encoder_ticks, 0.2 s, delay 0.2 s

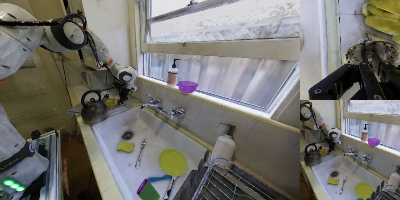R joints 30 48 -8 -87 29 118 5, 552 331 53, -35 23 -91, 4 97 23, 16. Camera 239 -460 499, 58 67 -46, 76 -65 1
2394,2596,1958,1058,2380,3395,2109,16

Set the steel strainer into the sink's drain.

2379,2455,1942,856,2366,3508,1912,0
